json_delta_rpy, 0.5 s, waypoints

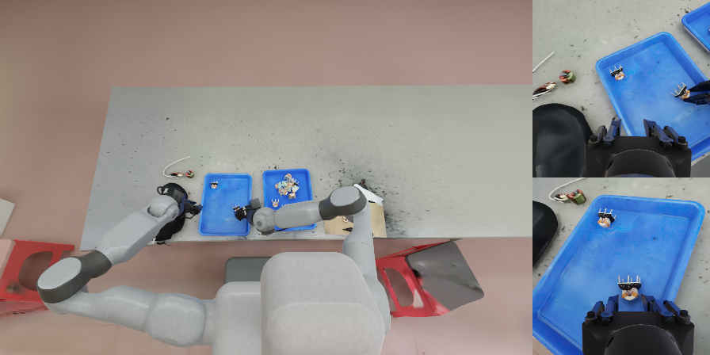R 447 161 22, 35 45 -82, 43 -86 -29, 39. L 444 335 137, 38 -20 -90, -48 -88 0, 39. Camera 58 30 1336, 40 -1 -92, -1 -100 0

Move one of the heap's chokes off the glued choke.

{"right": {"position": {"x": -8.5, "y": -60.0, "z": 64.2}, "rotation": {"roll": 1.1, "pitch": 3.2, "yaw": -2.3}}, "left": {"position": {"x": 0.0, "y": 0.1, "z": -0.1}, "grip": 0.45}}
